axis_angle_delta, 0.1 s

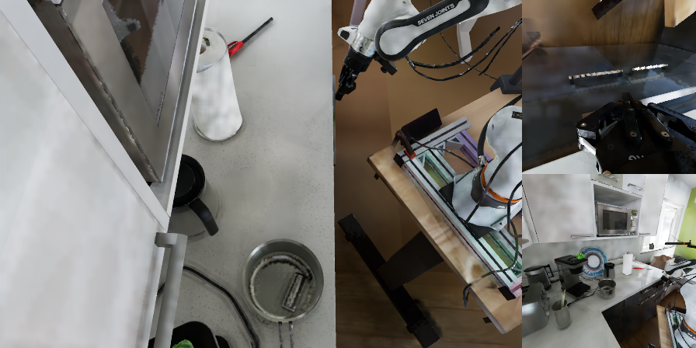R 489 152 -79, -12 40 -91, -81 49 33, 1. Camera -79 734 948, 39 -20 -90, -48 -88 -1

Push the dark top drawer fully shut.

position: 1.4 1.7 -0.3; rotation: 0.68 0.30 -0.67 1.5; gripper: 0.0
